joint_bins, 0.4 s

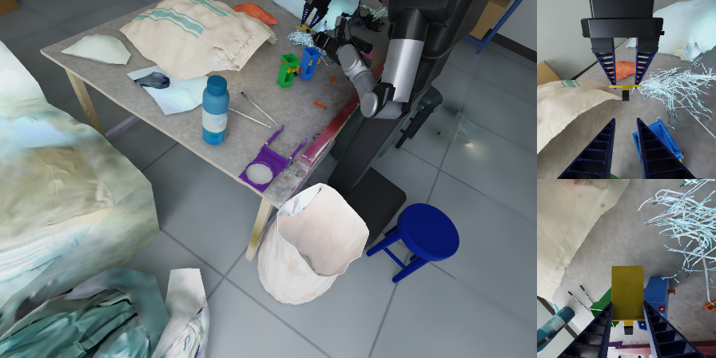R joints -62 -22 27 -74 -59 88 -19, 454 2 198, 12 39 -91, -47 -79 -40, 39. L joints 15 24 -33 -128 -24 22 83, 362 51 212, 87 -43 -23, -49 -78 -38, 29. Camera -246 1158 868, 29 -51 -81, -72 -67 17

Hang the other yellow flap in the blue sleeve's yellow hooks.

128 128 128 128 128 128 128 0 105 115 128 150 131 131 129 70
